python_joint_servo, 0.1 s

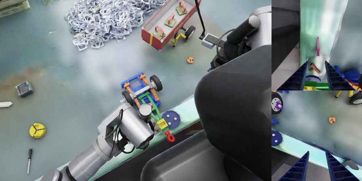R joints -79 -103 89 -136 -78 52 -57, 285 -298 175, 24 11 -97, 42 -91 0, 42. L joints -33 38 -54 -130 44 102 -88, 199 84 63, -1 -3 -100, 99 16 -2, 43. Camera 92 151 918, 31 -17 -94, -48 -88 0
right.servo_j([-1.382, -1.791, 1.559, -2.368, -1.359, 0.901, -0.994])
right.gripper.move(0.042)
left.servo_j([-0.582, 0.661, -0.935, -2.264, 0.760, 1.772, -1.533])
left.gripper.move(0.043)

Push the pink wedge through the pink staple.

left.servo_j([-0.631, 0.677, -0.976, -2.249, 0.783, 1.746, -1.566])
left.gripper.move(0.044)
